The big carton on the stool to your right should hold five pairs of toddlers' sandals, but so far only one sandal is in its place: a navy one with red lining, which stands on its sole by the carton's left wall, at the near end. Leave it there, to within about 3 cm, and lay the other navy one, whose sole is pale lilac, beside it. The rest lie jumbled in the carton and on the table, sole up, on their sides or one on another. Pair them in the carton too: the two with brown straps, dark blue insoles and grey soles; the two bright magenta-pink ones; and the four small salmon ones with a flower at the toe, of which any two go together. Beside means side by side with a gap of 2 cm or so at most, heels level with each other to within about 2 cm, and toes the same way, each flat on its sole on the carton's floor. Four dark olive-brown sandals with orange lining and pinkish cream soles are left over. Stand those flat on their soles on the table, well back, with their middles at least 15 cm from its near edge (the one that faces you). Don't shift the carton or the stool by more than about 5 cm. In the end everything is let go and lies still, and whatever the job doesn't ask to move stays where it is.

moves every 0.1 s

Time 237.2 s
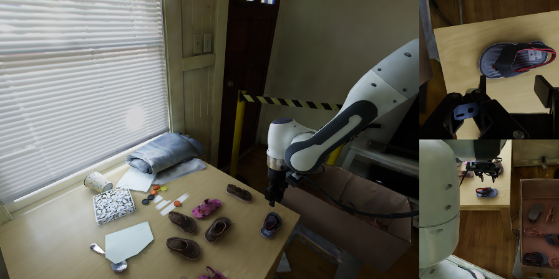C531 R573664395510599488424500434060e639518356

hold
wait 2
R501510498500497500500
R502518496500495500500
R504528495500493500500
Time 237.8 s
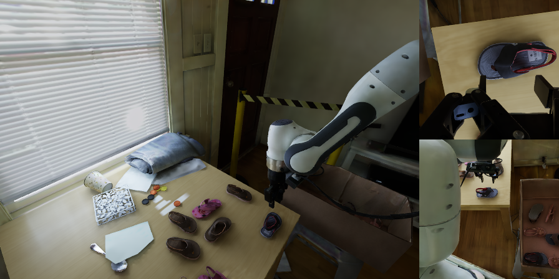C531 R573666395510599487426499433060e638520356

R505534495501491499500
R505533496501492499500
R504530497502494499500
R503526500502496499500
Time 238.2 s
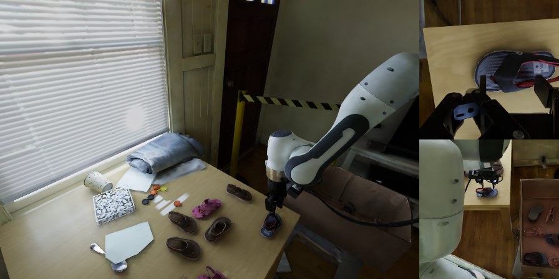C531 R574676392511599487430498429060e635525359

R502522502502498499500
R501516502
R501513503
R501512502
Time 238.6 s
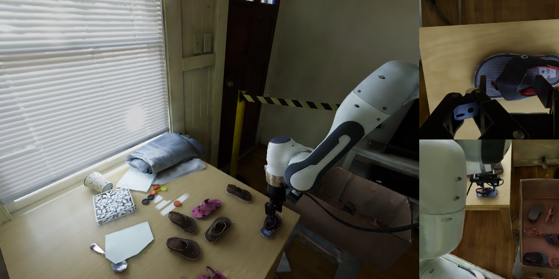C531 R575681392511599487430498428060e634528360

R501511502
R501511502
R501508502
R501508502
